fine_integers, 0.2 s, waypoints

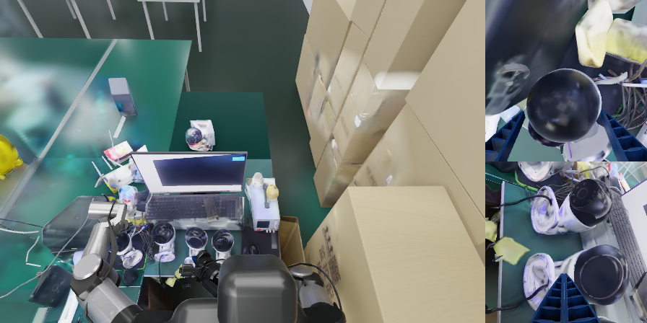R 343 186 133, 56 57 -60, 78 -13 61, 0. L 441 545 150, 8 28 -96, 46 -86 -21, 87. Camera -54 15 1294, 63 -4 -77, -3 -100 3
34317,18604,13296,18762,20532,13847,0,44096,54542,15019,-28004,-6643,-2149,8683

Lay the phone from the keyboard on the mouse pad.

34298,18611,13316,18744,20531,13864,0,43993,54197,16421,-28008,-6646,-2189,8792
